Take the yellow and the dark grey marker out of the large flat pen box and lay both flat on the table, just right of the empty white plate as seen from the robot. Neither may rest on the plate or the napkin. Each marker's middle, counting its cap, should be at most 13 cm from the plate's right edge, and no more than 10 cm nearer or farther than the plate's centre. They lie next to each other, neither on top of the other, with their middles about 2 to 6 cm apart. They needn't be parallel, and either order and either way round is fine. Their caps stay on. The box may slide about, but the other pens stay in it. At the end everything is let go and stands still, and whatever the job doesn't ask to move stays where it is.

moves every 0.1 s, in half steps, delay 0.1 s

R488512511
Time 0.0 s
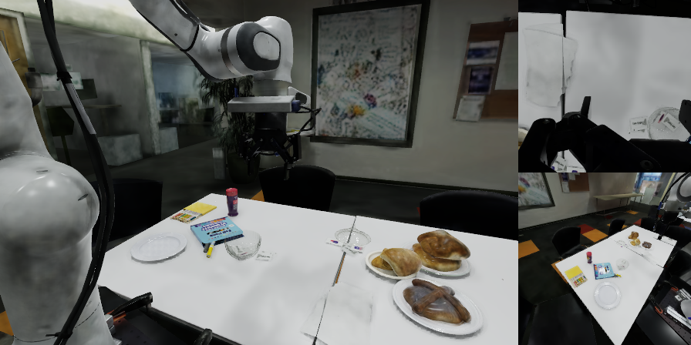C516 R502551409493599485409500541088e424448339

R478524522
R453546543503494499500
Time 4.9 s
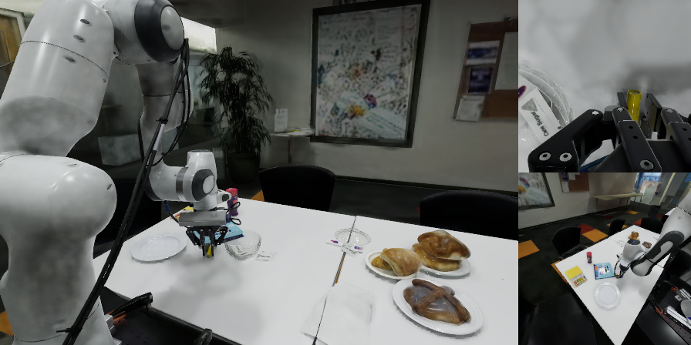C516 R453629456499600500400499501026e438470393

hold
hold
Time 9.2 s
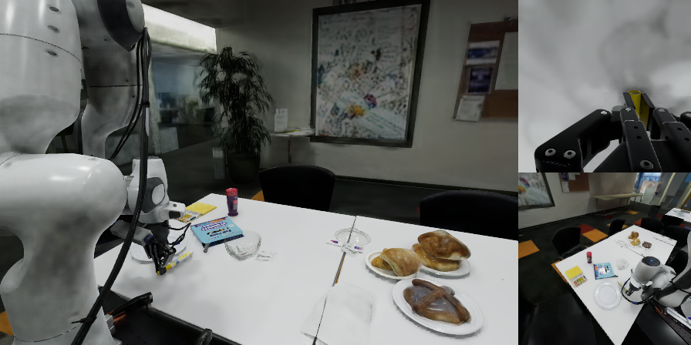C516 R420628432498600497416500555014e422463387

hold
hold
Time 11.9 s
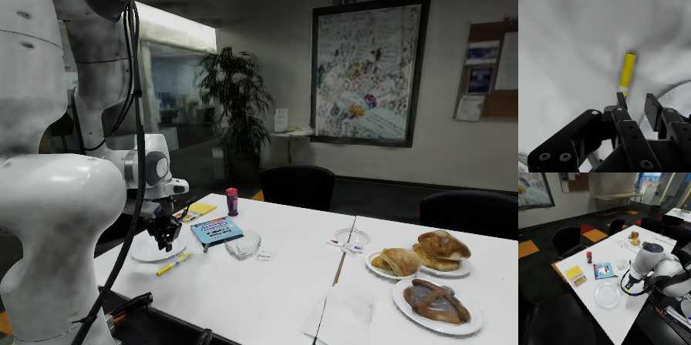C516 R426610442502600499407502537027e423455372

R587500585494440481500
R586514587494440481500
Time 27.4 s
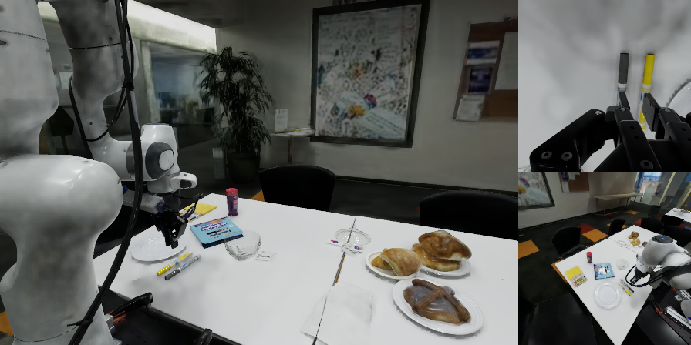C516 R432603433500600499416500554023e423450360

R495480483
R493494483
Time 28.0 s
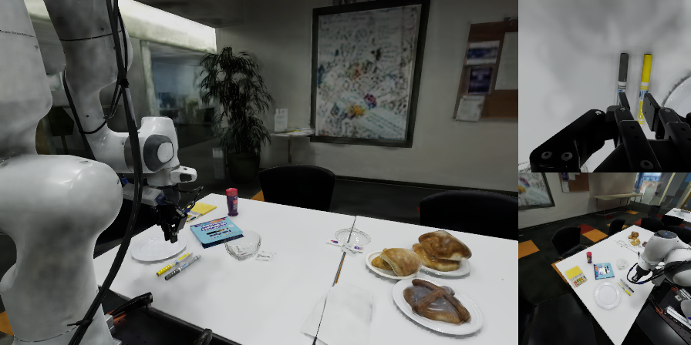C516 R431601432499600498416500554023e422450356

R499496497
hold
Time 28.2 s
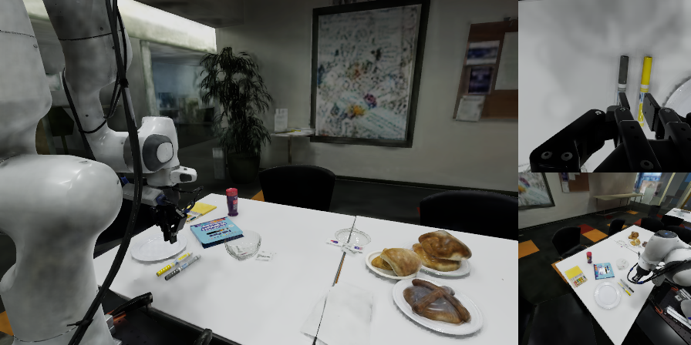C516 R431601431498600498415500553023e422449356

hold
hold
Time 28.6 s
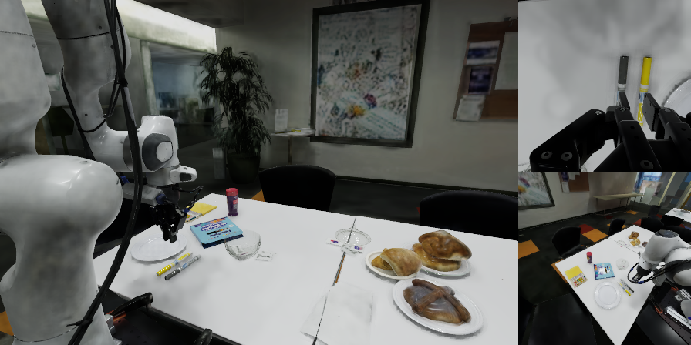C516 R431601431498600498415500553023e422449355

hold
hold
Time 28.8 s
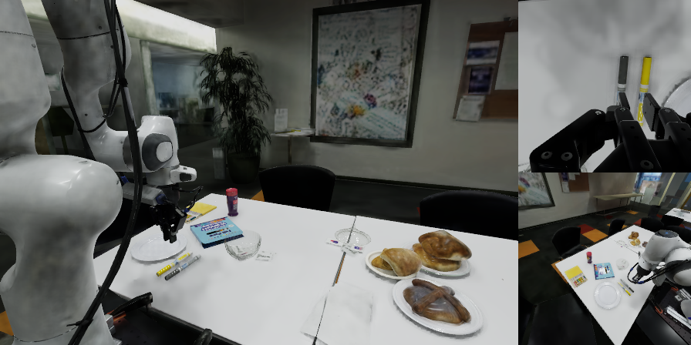C516 R431601431498600498415500553023e422449355

hold
hold
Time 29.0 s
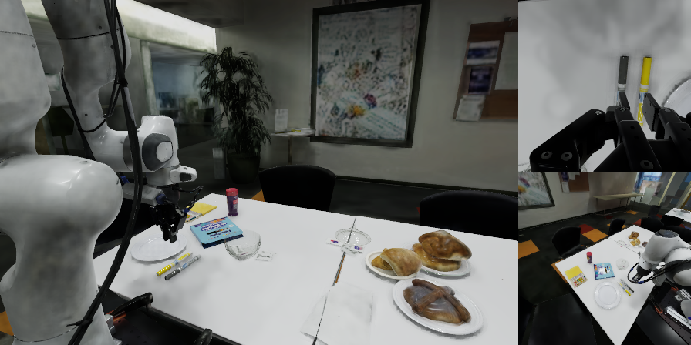C516 R431601431498600498415500553023e422449355

hold
hold
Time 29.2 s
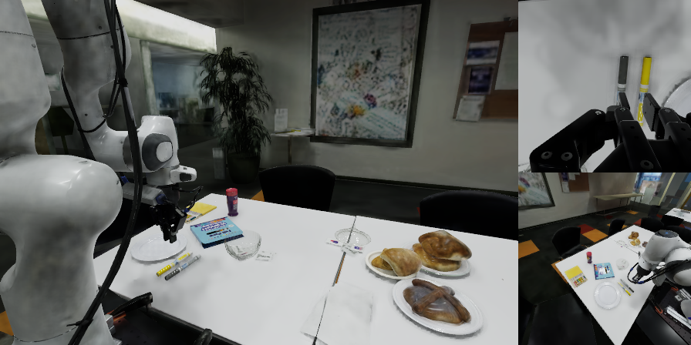C516 R431601431498600498415500553023e422449355

hold
hold
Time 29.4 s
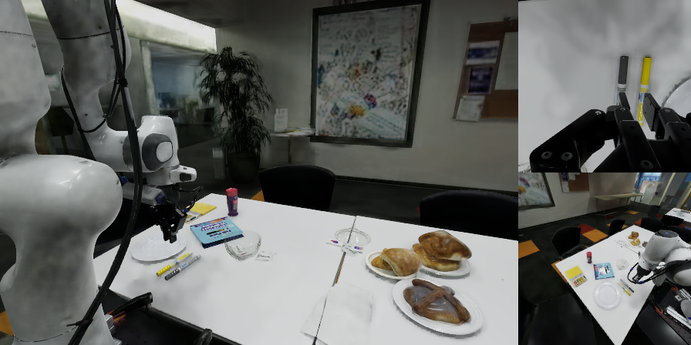C516 R431601431498600498415500553023e422449355

hold
hold
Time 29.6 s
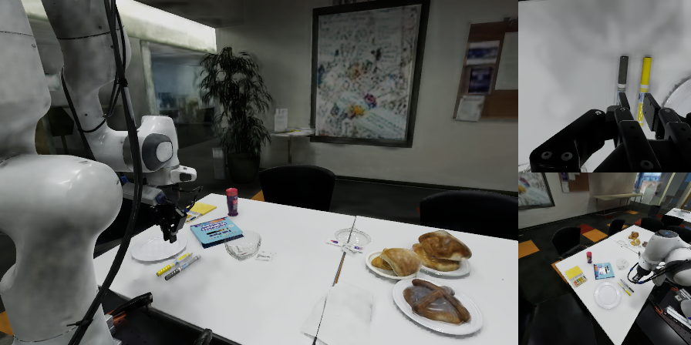C516 R431601431498600498415500553023e422449355

done
